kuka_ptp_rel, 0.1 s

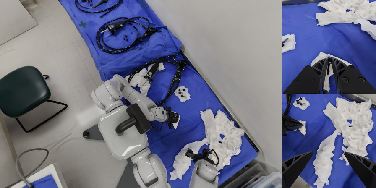R joints 105 -36 -130 -137 95 28 6, 288 -298 167, 34 22 -91, 53 -85 -1, 89. L joints 70 -62 -22 -119 -72 41 63, 338 -51 29, 56 -32 -77, -49 -87 0, 16. Camera 0 -128 1301, 16 27 -95, 86 -51 0

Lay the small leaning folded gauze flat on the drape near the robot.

R: GRIP(89.8)
L: PTP_REL {A1 0.06, A2 -0.13, A3 -0.06, A4 -0.07, A5 -0.29, A6 -0.02, A7 0.37}
L: GRIP(30.6)
